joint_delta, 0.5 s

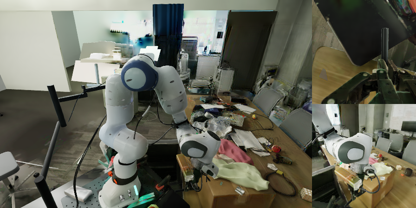R joints 18 1 -59 -158 -5 142 -8, 226 -217 341, -27 15 -95, 47 88 0, 10. Camera -234 -537 1097, 56 70 -44, 78 -62 0

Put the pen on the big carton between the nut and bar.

R420745626821702353256491
